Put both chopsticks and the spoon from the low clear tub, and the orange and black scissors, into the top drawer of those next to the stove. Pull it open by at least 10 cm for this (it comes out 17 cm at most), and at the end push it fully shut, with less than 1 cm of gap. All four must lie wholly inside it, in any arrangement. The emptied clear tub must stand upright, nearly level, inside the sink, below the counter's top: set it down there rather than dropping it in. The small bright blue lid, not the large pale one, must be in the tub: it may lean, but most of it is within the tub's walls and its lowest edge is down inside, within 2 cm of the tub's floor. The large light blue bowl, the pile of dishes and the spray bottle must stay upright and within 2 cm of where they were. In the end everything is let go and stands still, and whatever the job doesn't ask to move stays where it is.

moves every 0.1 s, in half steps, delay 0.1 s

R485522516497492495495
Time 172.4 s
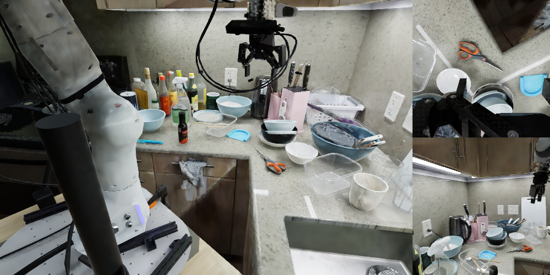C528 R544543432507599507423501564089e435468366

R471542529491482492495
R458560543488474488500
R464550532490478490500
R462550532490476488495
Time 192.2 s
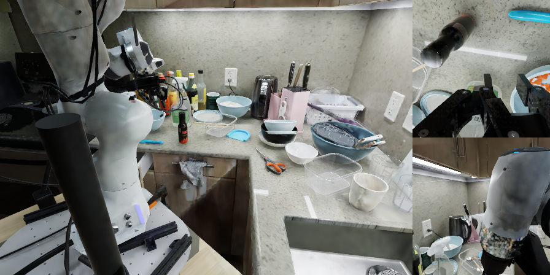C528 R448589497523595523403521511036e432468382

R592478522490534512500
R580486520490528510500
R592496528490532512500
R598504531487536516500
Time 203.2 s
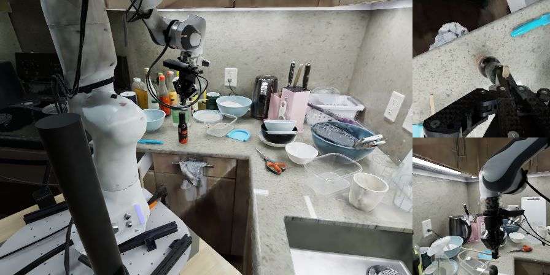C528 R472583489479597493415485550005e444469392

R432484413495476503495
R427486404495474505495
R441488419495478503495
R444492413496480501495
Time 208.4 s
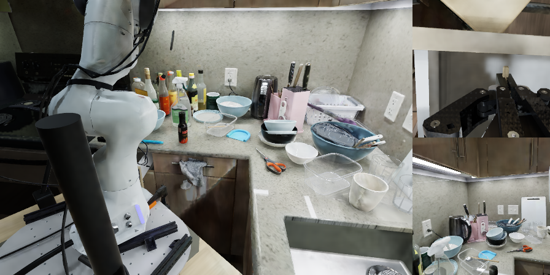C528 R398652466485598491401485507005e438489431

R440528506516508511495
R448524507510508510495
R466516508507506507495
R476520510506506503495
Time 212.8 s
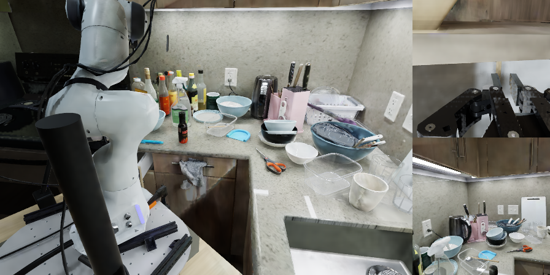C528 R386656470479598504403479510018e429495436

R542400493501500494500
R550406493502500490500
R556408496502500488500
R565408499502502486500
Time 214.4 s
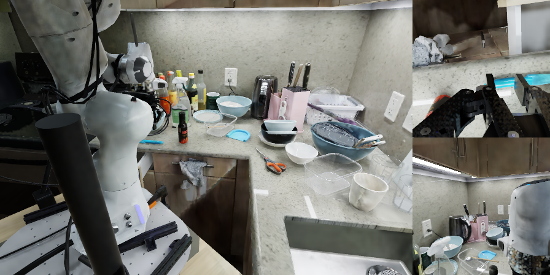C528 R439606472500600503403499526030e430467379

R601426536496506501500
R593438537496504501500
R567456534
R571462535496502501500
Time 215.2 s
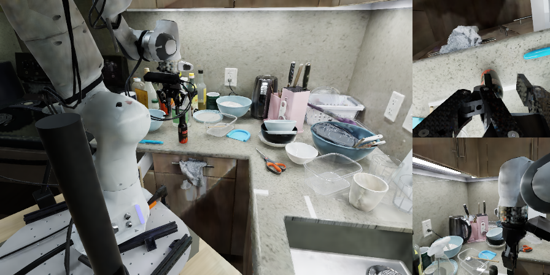C528 R466588476499600500407499537035e431467376

R587492550491504505500
R598496556489506504500
R582500551491504505500
R586512556491504505500
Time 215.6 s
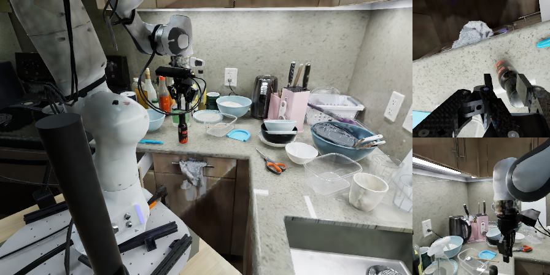C528 R476585479498600497409499541035e436467381

R587522558491504505500
R597530562489506504500
R582528555491504505500
R583540557489506504500
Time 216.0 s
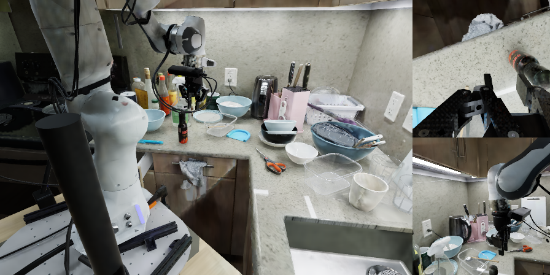C528 R487586482495600494411499545035e443468389

R583550557489508504500
R585554558489510502500
R576552554489510502500
R563556548489510502500
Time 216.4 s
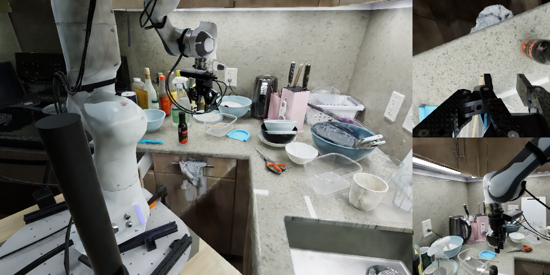C528 R496591486493599490412498548035e451471398

R550556541490510500500
R542554536490510500500
R537550531492508499500
R534544528492506499500
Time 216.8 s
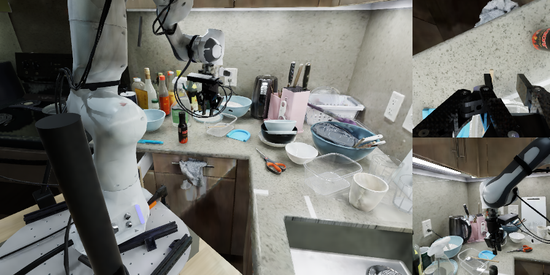C528 R501597489490599487415498552035e458474404

R532538528494506499500
R530534526494506499500
R528532525494506499500
R528532523494504497500
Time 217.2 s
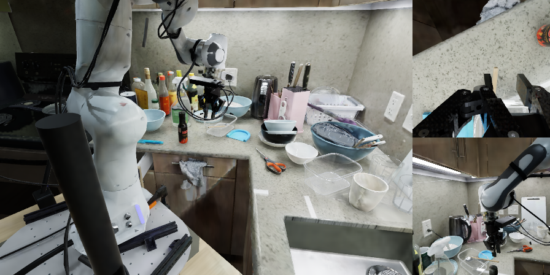C528 R503601490489598485416499555035e461477407

R528532523494504497500
R524528523494504497500
R523524522
R521520520
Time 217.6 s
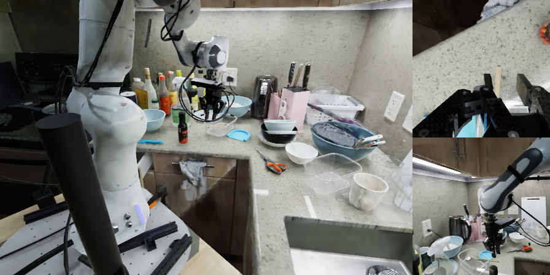C528 R504603490488598484417499556035e462478409

R519516520
R519516518
R515514517
R510512514
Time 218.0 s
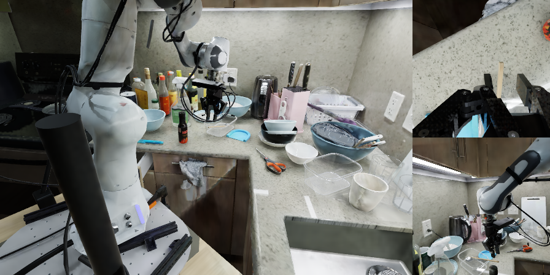C528 R506604491489598483418500557035e464479411

R505508509
R499502504
R498496502
R496494497
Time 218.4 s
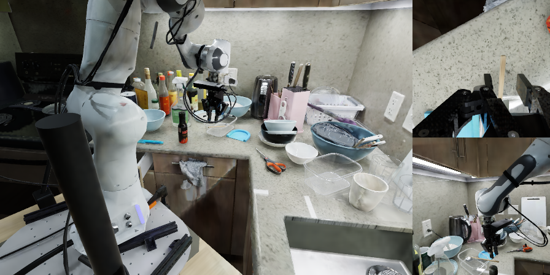C528 R507606493489598483418501557035e465481413

R498494498
R499496496
R499496496
R499496496
R499496496
R497496495
R497496495
R497496495
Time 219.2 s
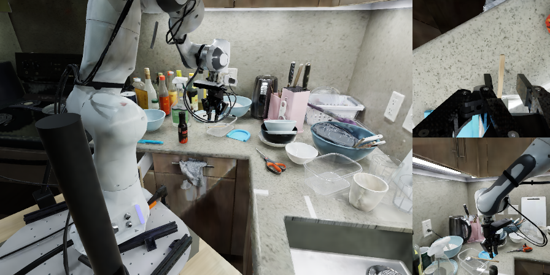C528 R507606493489598483418501557035e465481413

R497498495
R497500495
R497502495
R497502495
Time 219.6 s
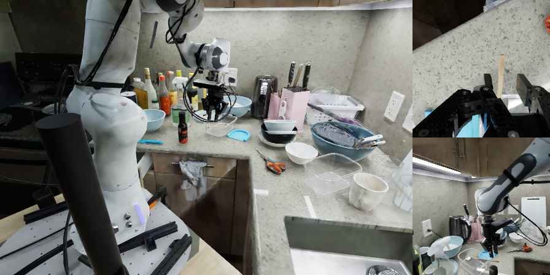C528 R507605493490598483418501557035e465480412

hold
hold
hold
hold
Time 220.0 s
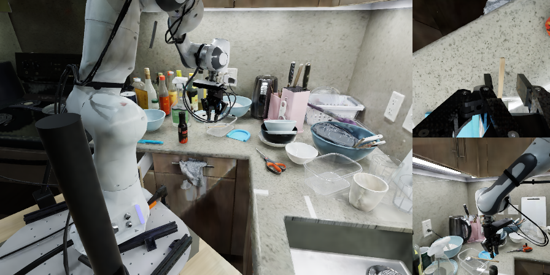C528 R506605492489598482418501557035e465480412

hold
R501518504500496502500
R499536504499494506500
R498548502497494508500
R498558502494496509500
R499556504495496507500
R501550506497496508500
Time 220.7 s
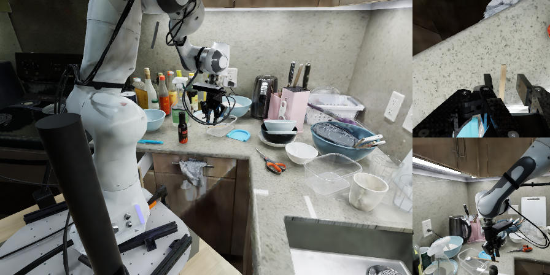C528 R505609491487597480417501556035e466481413

R506536511499496506500
R510526514
R511518516502498502465
R511514518502498502465
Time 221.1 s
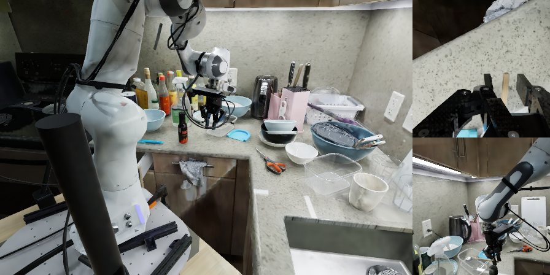C528 R504613489486596478417501556034e467483415

R511514518502498502469
R511514518502498502478
R511514518502498502488
R509512518502498502495
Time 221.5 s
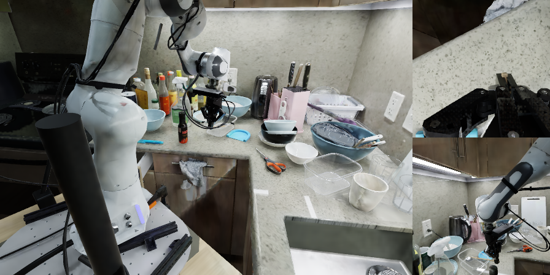C528 R504614489486596478417501556006e467483415

R508512514502498502495
R505510509502498502495
R501508504
R498506500
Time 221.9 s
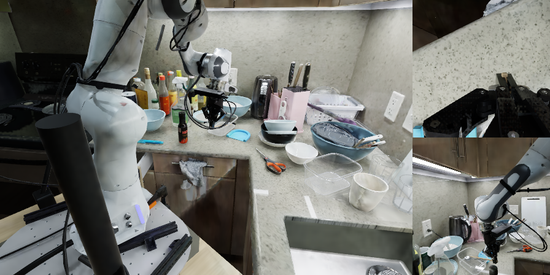C528 R506615492486597479416500555006e469484417

R496504497
R496504497
R490484488500500498495
R485464479
R482434473503498492495
R479402468506498491495
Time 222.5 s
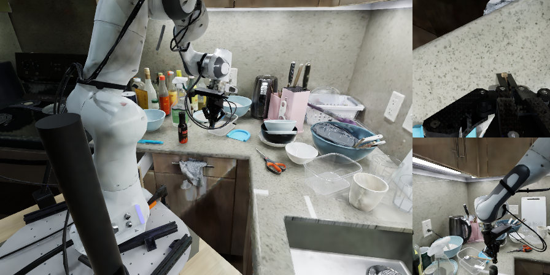C528 R506614492486597479416499554006e468484416

R466368460509482493495
R454346451513466498495
R456374452510472500495
R432384433510466502495
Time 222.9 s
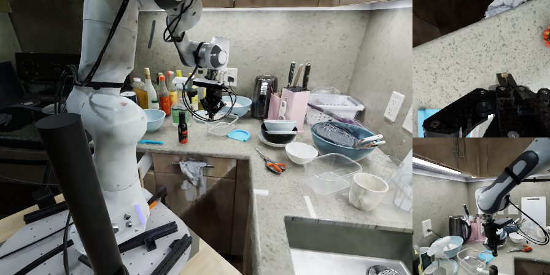C528 R504601491489598482411498546006e462478410

R413394416510460504495
R424422424506468503495
R446442436504482501495
R468462450500492498495
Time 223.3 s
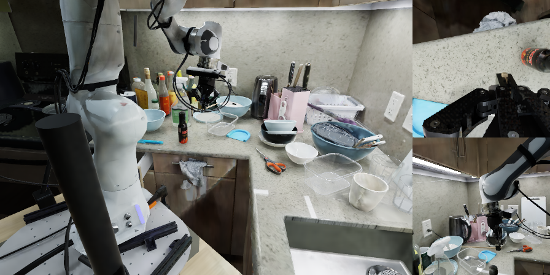C528 R496589486489598485405494531006e454472400

R481478460
R485484469
R486484473
R490482478
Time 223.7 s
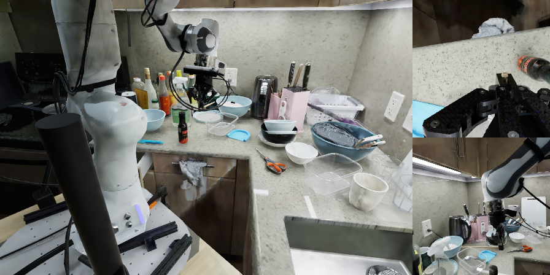C528 R494588483490598485404494528006e450470396

R493482483
R496488489
R499494496
hold
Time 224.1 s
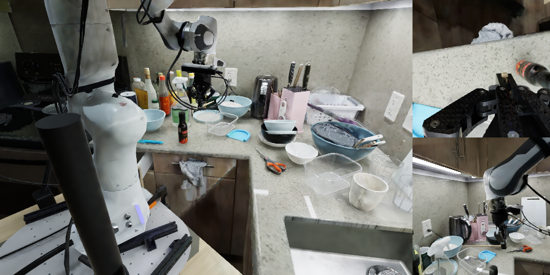C528 R493585480491598485404495528006e448469394

R501504504
R501506504
R501504506
R501504506
R503504507
R503504507
R503504507
R503504507
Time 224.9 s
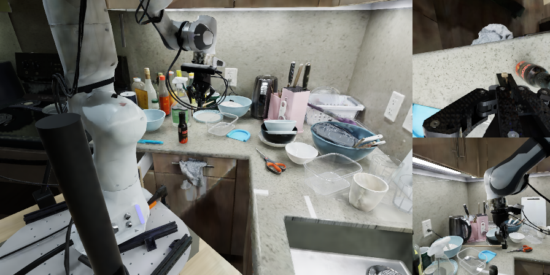C528 R493585480491598485404495528006e448469393

R503502507
R503500507
R503498507
R503498505
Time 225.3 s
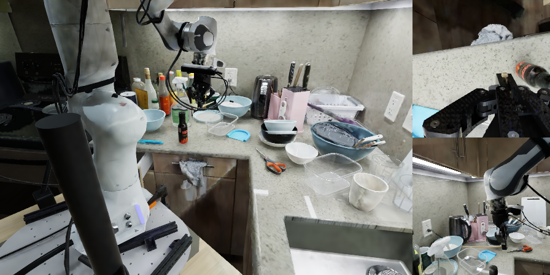C528 R493586480490598485404495528006e448469394

R501498504
hold
hold
hold
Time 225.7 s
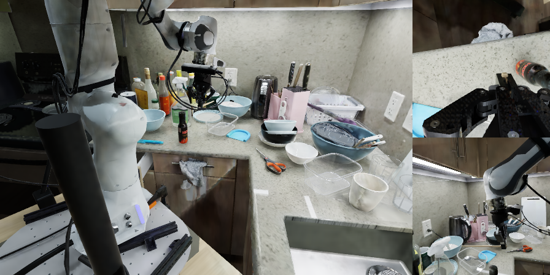C528 R493585481490598485404495528006e448469394

hold
R479492480500492498495
R458482460502482498495
R440474439502474498495
R442472437503478496495
R436468424501476496495
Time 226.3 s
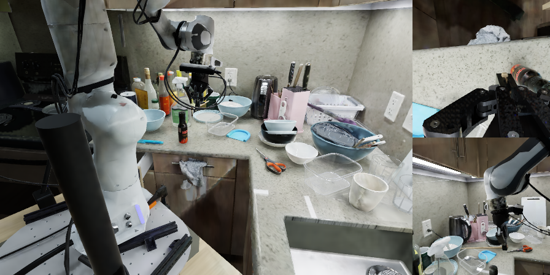C528 R490585480491598485403494522006e447469392

R429470417501474494495
R423472407499470496495
R435478420501476496495
R436484416499476496495
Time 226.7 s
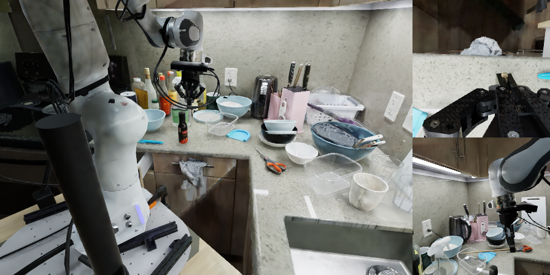C528 R481581471494598484400495508006e437467383

R434490411497474495495
R429494404495472495495
R441496419497478495495
R444504415495478495495
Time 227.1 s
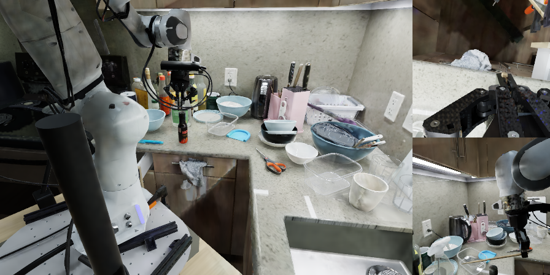C528 R472580462498598481400497495006e430468373

R446514411491476494495
R442524403489474494495
R453520419491480494495
R458526417489480492495
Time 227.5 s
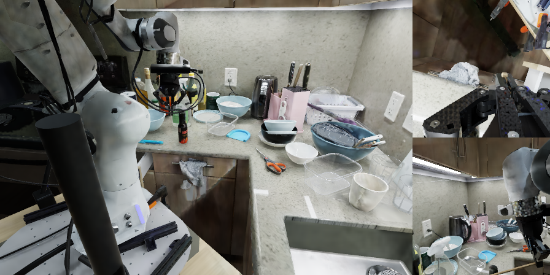C528 R464582453501597476401497484006e425469366

R460532416487478492495
R457540409483476491495
R469532423485480491495
R468536425483480491495
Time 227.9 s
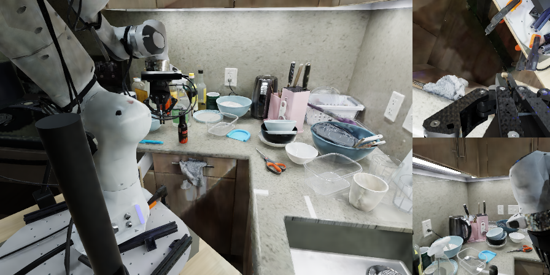C528 R457588444505595469403497474006e423470361

R468540425484480489495
R463548420480478488495
R473538432484482489495
R466540439482482489495
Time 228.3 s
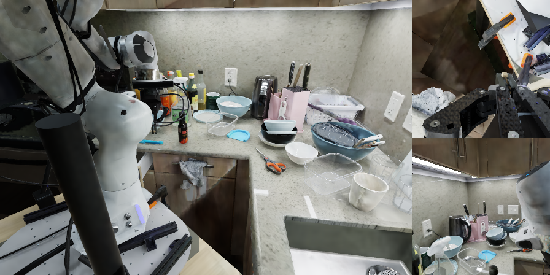C528 R451594435511592462407496465006e422470360

R459544444482484489495
R447552444478484488495
R457546454482488489495
R449550469483492491495
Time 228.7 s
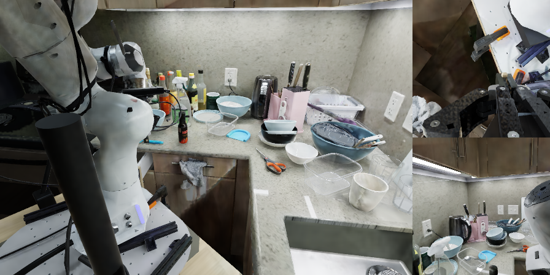C528 R444600429519587455411496455006e422470362

R444554482487494494495
R433562490487496494495
R444550496489498496495
R443554512492504499495
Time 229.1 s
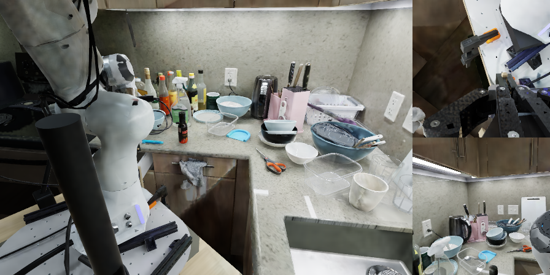C528 R436607425523583450413495451006e424469371

R446560529498510500495
R446568541500512500495
R462556532500510500495
R467558539500516502495
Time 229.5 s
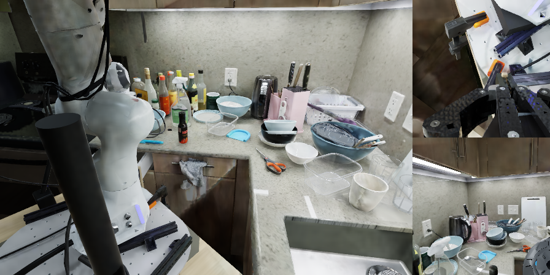C528 R427614429521583449412493453006e429468385

R469560549504520503495
R472562554506520501495
R473566560508524503495
R474568565510526504495
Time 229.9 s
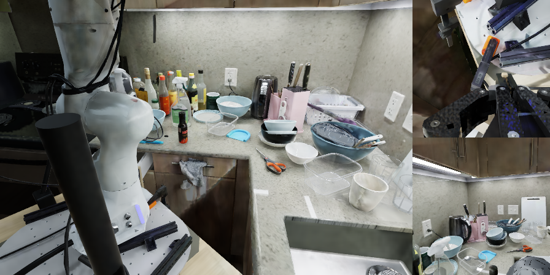C528 R422622436514585450409491460006e435471399

R482558556508522503495
R485558560508522503495
R485558564510524504495
R491546549508518501495
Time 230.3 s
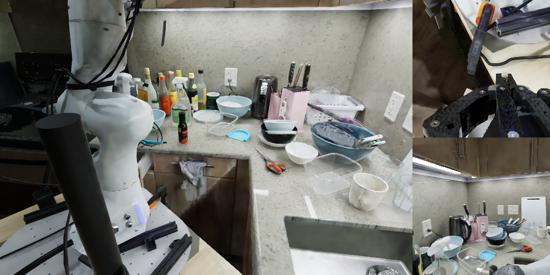C528 R418630445505588453405489470006e441475411

R491546553508520501495
R488548557510522504495
R483552564513524504495
R479556563515524505495
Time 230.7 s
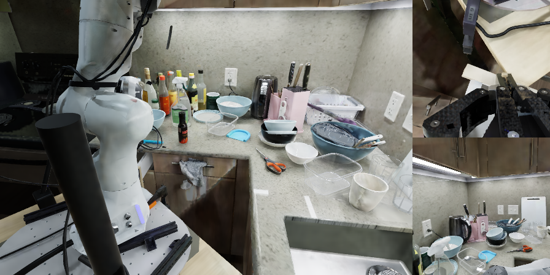C528 R415636454497591458403486479006e446480418

R473556550517524505495
R467556537520524503495
R460552517522522504495
R455548502522520502495
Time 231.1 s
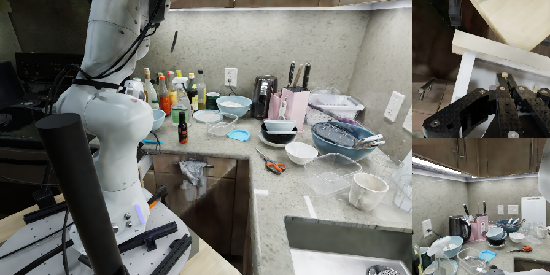C528 R410643463487594468402482489006e449485425

R451546487524518502495
R451544479524518502495
R449542481526516501495
R448542485526518501495
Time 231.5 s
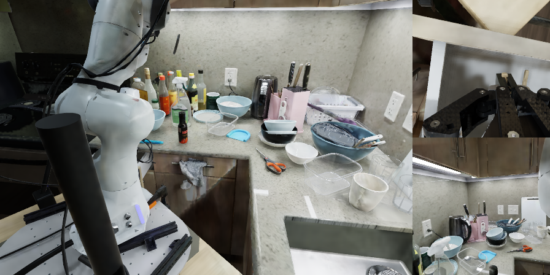C528 R401649465480596481402479497006e447489430

R448542495522516500495
R453538504518516501495
R462532510516514501495
R478524508510510500495
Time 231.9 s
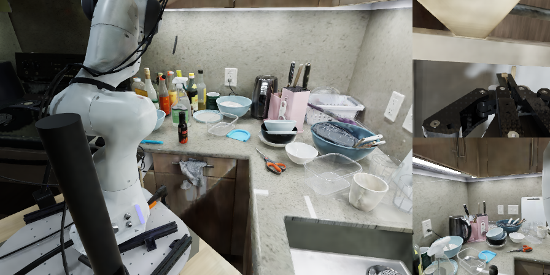C528 R392655466477597494403477502006e441493435

R488524512509510497495
R492522513507508497495
R494522513505508495495
R492522509505508495495
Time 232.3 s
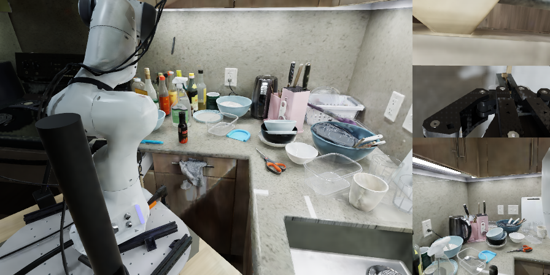C528 R390658468477597499403477504006e436497438

R493520507505508495495
R493520507505508495495
R493518505505508497495
R495516505503506496495
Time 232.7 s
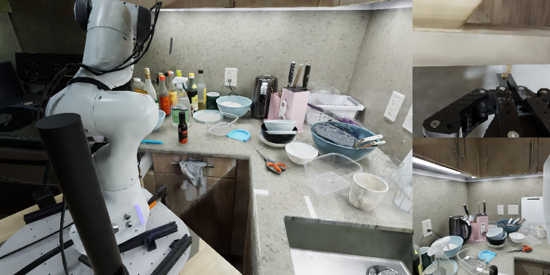C528 R388660470478597502403478507006e432499440

R498512502503504496495
R502508500
R502504498
R503502496
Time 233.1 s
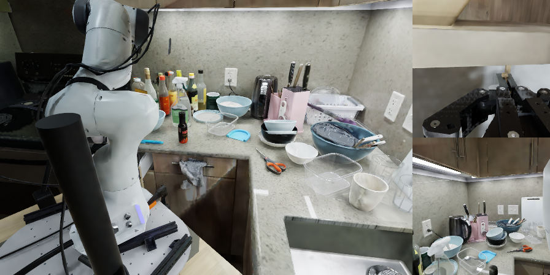C528 R387662470478598503403478507006e430500441

R503502496
R505502497
R503500496
R501500494
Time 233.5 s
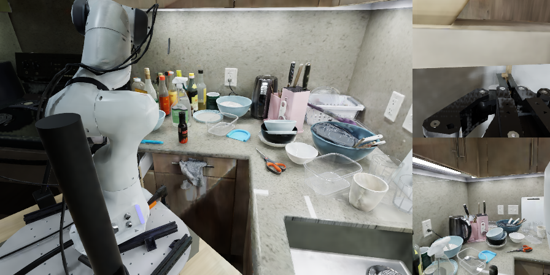C528 R388662471479598504403479508006e429501441

R501498496
R503498496
R505498497
R505498497
